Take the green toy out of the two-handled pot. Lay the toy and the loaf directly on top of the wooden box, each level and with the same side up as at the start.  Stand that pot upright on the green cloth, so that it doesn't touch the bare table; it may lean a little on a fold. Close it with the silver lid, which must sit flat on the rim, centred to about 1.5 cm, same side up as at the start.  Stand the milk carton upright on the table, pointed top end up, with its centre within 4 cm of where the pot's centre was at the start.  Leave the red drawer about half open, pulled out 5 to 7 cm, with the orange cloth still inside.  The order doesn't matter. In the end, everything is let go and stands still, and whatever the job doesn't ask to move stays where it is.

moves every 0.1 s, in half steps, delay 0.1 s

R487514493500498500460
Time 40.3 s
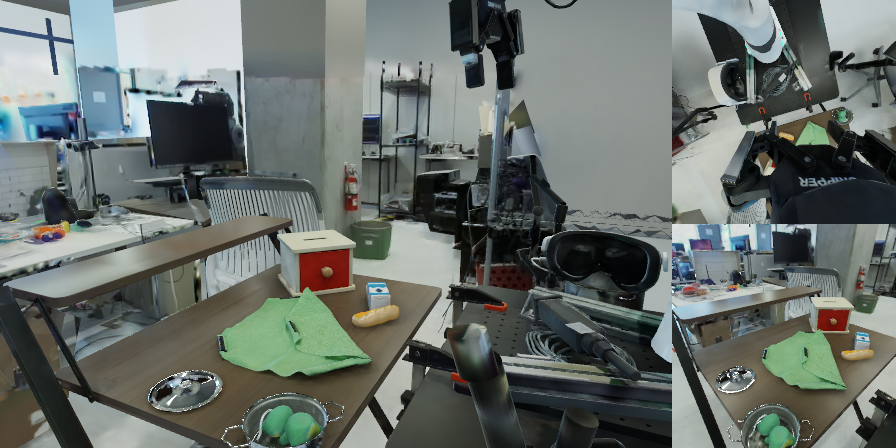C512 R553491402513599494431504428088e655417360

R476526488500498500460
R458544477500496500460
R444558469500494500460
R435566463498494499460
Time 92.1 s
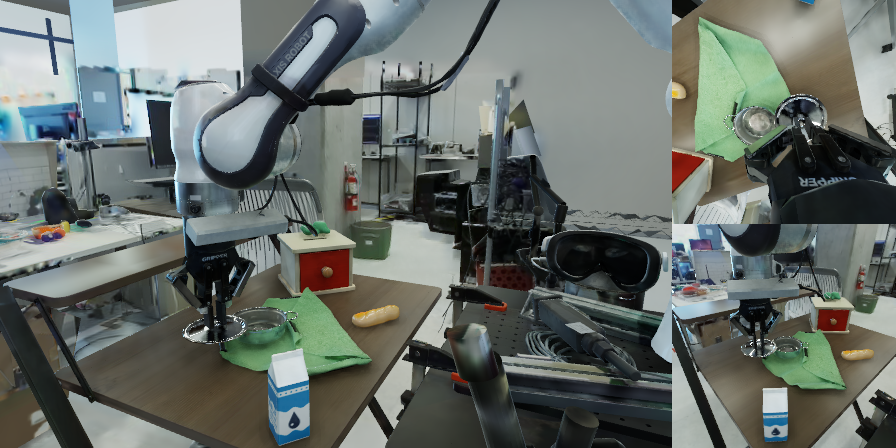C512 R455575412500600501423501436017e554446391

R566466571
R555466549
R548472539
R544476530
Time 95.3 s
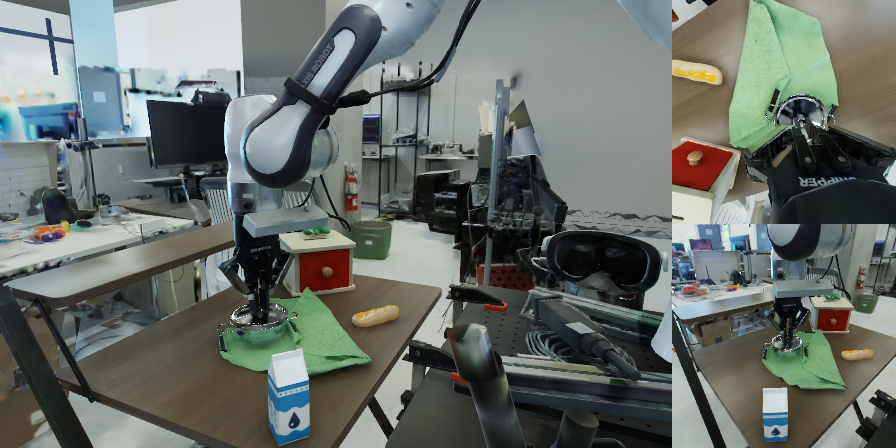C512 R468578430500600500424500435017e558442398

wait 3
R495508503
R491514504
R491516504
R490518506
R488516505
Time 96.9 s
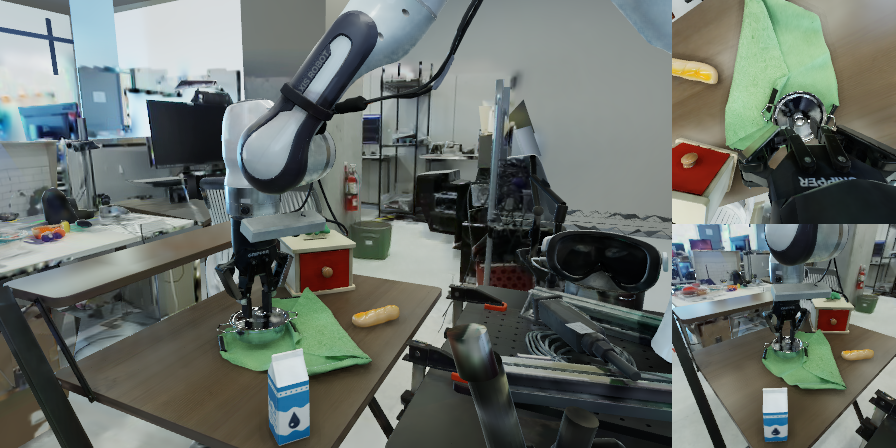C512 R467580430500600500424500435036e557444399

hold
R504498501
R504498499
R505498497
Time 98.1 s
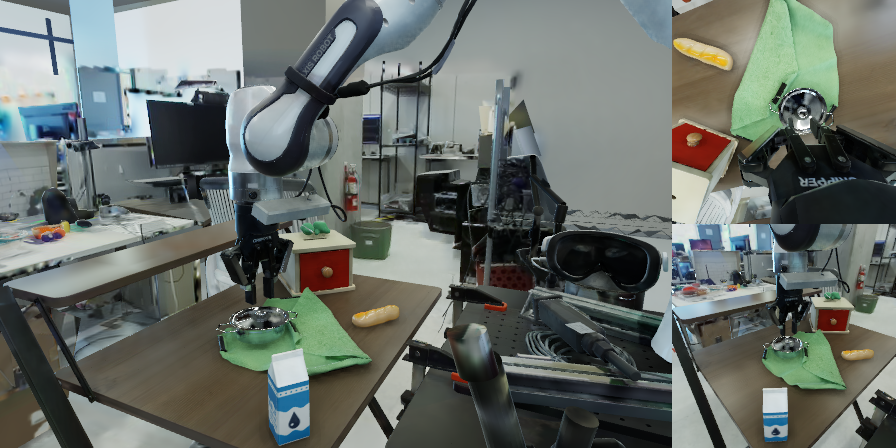C512 R470574432500600499436500423036e560440400

R606478513502442501514
R602482512503442503511
R600484511503442505500
R598484513505442505500
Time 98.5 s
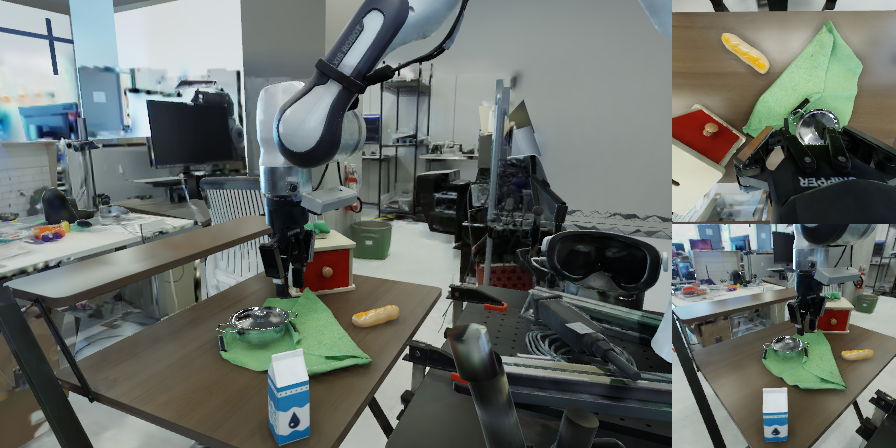C512 R483572436502600498460499408050e567433403

R600484513505442505500
R598484513505442505500
R598484511505442505500
R596484512505442505500
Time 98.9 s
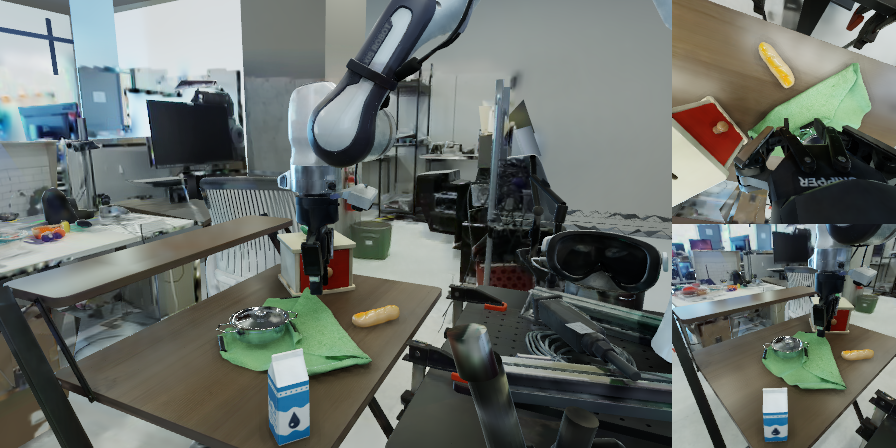C512 R496572439502600498487498401049e574429406

R596484512505442505500
R594486512503442505500
R590488511504444507500
R568488507504458507500
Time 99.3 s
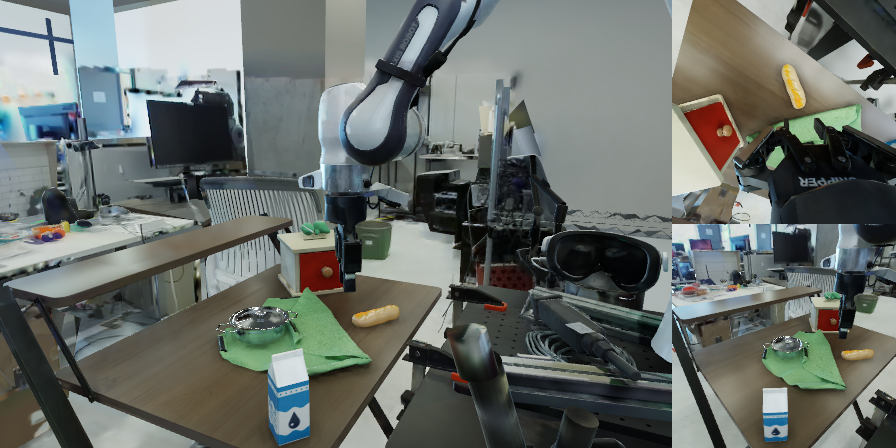C512 R508572443503600498515497401049e581425408

R559494505505462505500
R551500503505466505500
R545502501505468505500
R539504502505472505500
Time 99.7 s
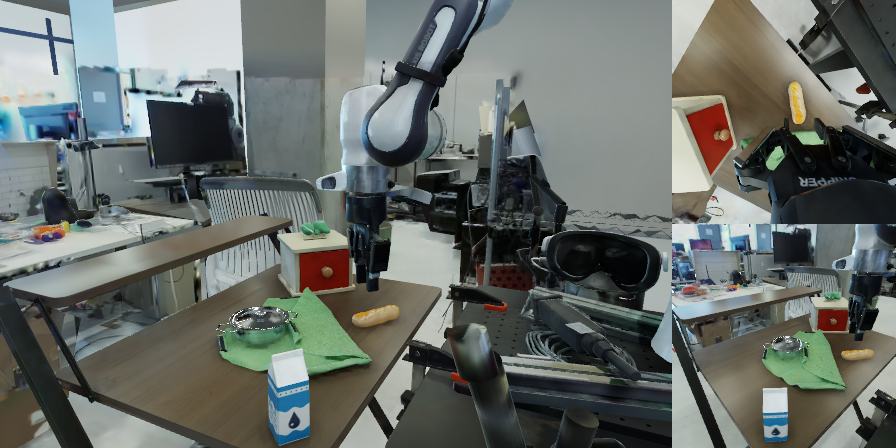C512 R517573445503600498534497406049e585423409

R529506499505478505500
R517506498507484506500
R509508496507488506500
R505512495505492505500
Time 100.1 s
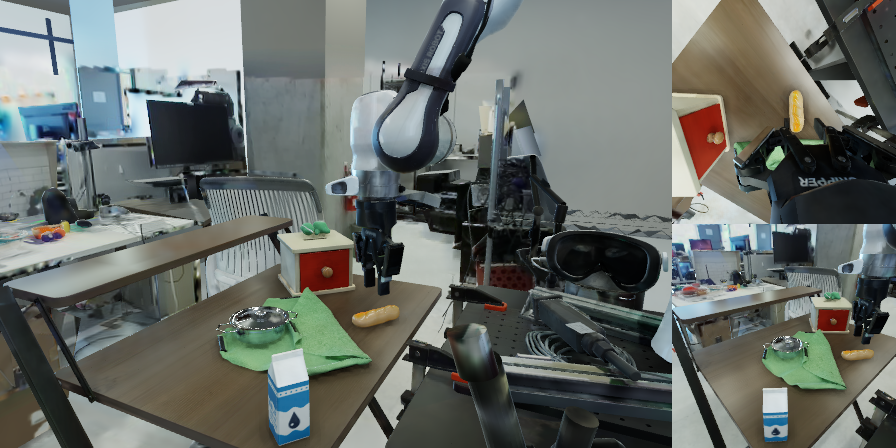C512 R520575445503600498542497409049e586423410

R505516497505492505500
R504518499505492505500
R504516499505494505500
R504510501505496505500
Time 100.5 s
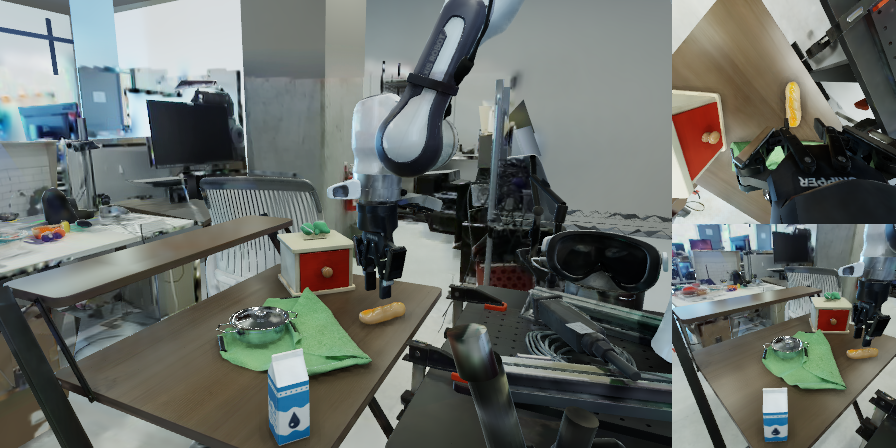C512 R521576445502600498545497411049e585423410

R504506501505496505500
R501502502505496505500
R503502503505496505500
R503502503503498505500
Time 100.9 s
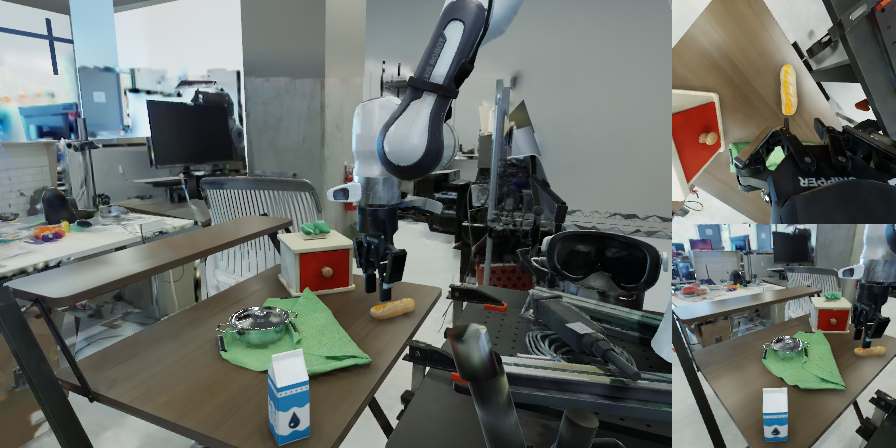C512 R521578445502600499546498411049e585424411

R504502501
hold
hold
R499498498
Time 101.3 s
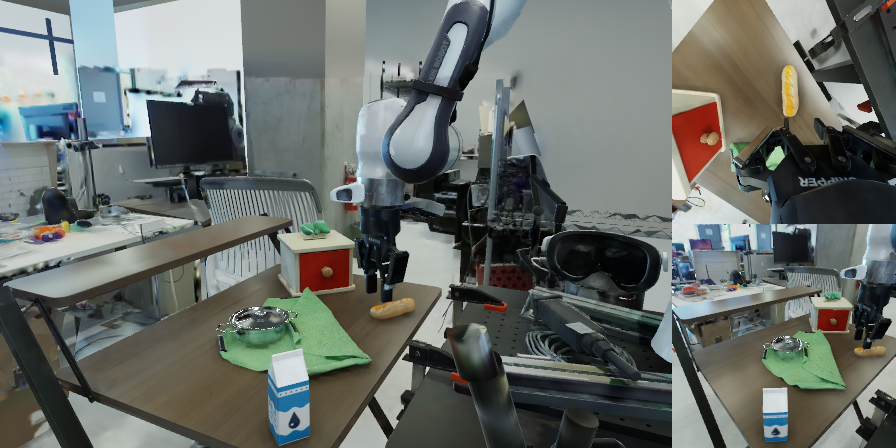C512 R521578445500600500546500411049e585424411

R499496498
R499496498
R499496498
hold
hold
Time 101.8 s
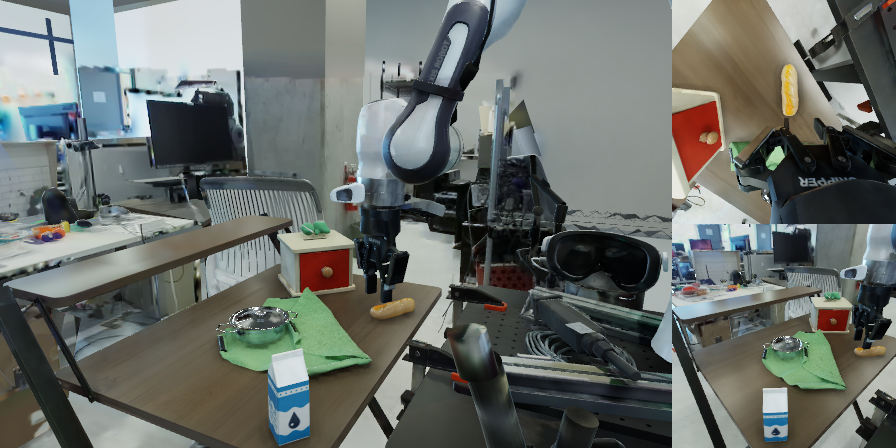C512 R521578445500600500547500411049e585424411

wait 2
R512492511500498500500
R521490522
R529490530500496500500
R535494532
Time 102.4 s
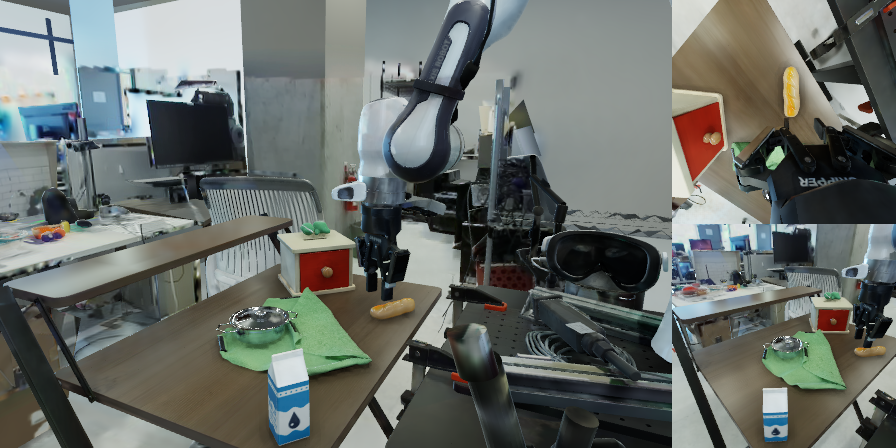C512 R522578447500600500547500412049e586423412

R532496527501494498500
R526498519
R519498513
R516500510
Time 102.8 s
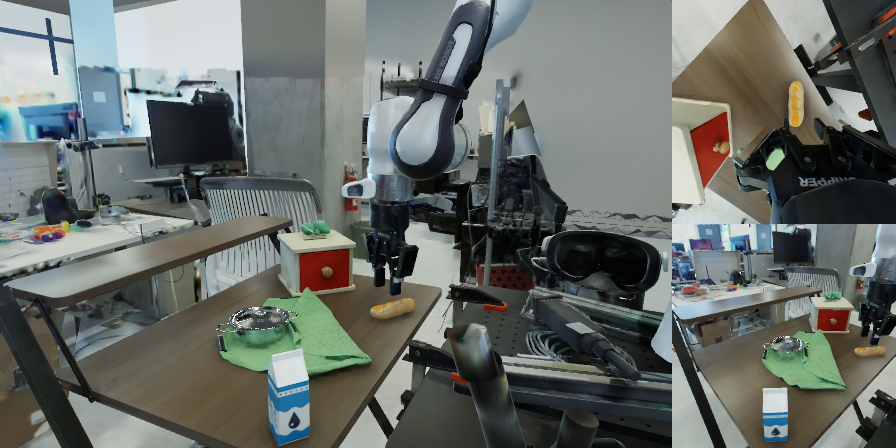C512 R526577451500600500548500412049e588423413

R516502510
R517504513500496500500
R519506513
R515506512
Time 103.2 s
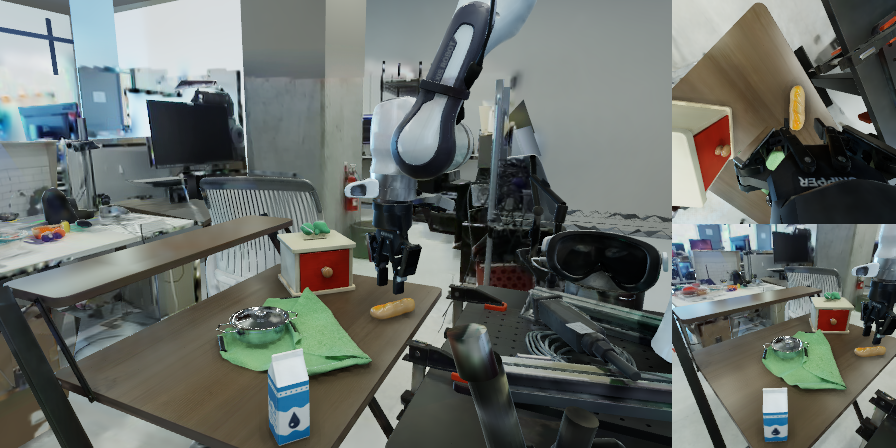C512 R528577453500600500549500413049e589423414

R511504507
R503504503
hold
hold
